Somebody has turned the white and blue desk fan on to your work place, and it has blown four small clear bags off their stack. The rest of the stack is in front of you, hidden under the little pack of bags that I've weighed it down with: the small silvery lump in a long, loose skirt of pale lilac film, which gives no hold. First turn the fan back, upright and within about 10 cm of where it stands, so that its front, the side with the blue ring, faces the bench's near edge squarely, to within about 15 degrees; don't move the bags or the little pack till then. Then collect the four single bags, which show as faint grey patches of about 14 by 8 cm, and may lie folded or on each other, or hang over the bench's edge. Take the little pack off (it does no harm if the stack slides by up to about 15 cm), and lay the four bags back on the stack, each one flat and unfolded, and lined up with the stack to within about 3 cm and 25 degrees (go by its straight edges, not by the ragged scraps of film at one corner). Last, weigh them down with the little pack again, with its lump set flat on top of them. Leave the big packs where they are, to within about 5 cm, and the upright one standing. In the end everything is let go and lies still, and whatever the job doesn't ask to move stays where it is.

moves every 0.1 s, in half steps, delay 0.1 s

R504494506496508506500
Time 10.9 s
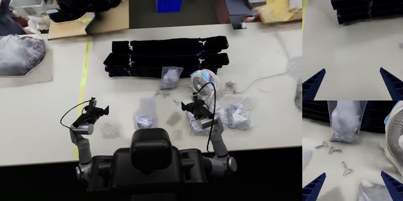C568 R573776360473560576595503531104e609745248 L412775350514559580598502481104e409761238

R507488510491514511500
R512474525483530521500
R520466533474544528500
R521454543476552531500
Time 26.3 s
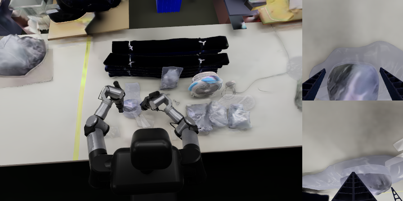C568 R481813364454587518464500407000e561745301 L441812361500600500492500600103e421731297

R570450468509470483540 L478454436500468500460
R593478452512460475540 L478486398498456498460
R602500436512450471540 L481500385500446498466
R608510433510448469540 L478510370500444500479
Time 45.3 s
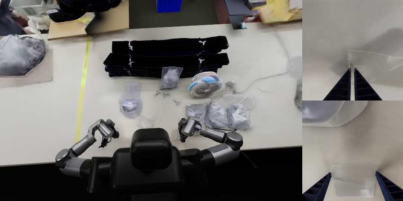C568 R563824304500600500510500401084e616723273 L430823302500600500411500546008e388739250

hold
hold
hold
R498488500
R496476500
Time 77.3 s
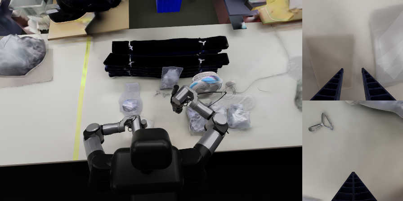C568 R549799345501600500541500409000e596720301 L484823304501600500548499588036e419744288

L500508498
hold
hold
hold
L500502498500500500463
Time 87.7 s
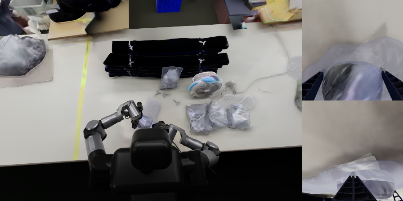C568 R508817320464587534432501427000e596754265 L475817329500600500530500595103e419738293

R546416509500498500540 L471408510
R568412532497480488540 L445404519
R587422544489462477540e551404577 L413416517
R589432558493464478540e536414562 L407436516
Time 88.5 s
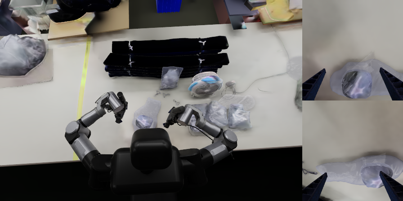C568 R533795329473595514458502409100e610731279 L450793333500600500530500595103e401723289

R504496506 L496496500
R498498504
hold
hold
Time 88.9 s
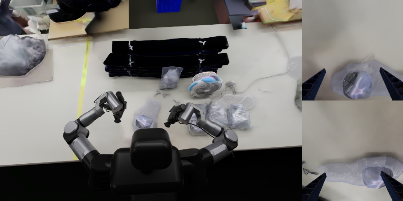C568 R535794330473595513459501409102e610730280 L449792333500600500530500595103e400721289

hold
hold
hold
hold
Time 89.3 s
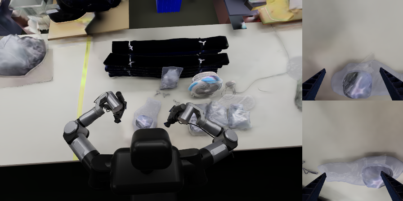C568 R534794330473595513460501409102e610730280 L449792333500600500530500595103e400721289

hold
hold
hold
hold
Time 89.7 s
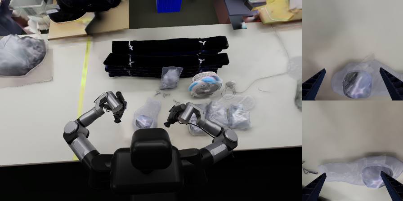C568 R534794330473595513460501409102e610730280 L449792333500600500530500595103e400721289

hold
hold
hold
hold
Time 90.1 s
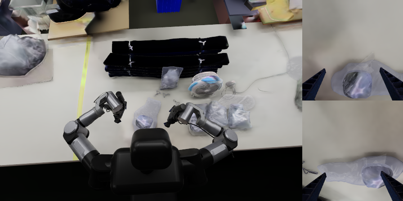C568 R534794330473595513460501409102e610730280 L449792333500600500530500595103e400721289

done
